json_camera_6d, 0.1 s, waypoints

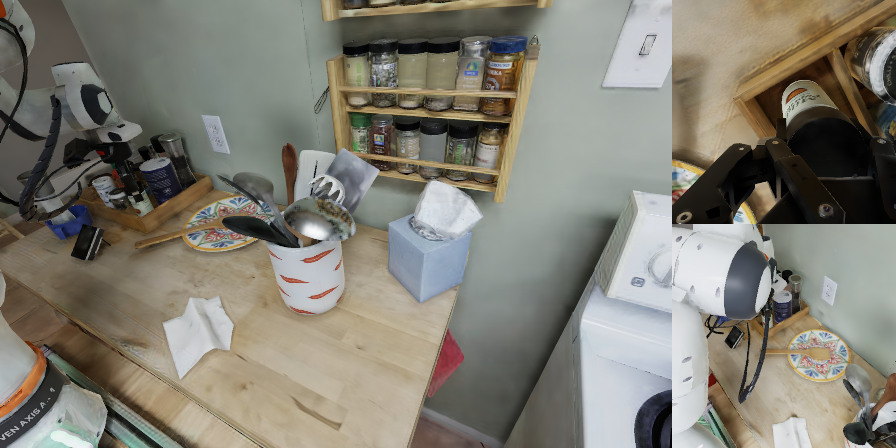R -570 -84 942, 9 80 59, -54 -46 71, 49. Camera 530, -9 -80 -59
{"arm": {"position": [-0.570, -0.084, 0.942], "rotation": [-0.839, 0.381, -0.389, -0.537, -0.459, 0.708], "gripper": 0.049}}

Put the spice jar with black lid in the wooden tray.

{"arm": {"position": [-0.568, -0.082, 0.941], "rotation": [-0.839, 0.380, -0.389, -0.536, -0.457, 0.710], "gripper": 0.009}}
